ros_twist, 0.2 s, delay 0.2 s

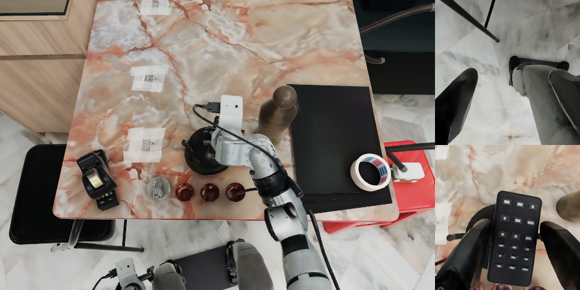R 403 -114 463, 54 -5 -84, -26 -96 -11, 47. L 153 226 88, 36 9 -93, 12 -99 -5, 75. Camera 144 -33 1080, 35 -9 -93, -25 -97 0

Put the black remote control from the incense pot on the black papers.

right_twist: {linear: {x: -0.170, y: -0.138, z: -0.080}, angular: {x: 0.07, y: -0.21, z: -0.29}}
right_gripper: {position: 0.002}
left_twist: {linear: {x: 0.000, y: 0.000, z: 0.000}, angular: {x: 0.00, y: 0.00, z: 0.00}}
left_gripper: {position: 0.075}
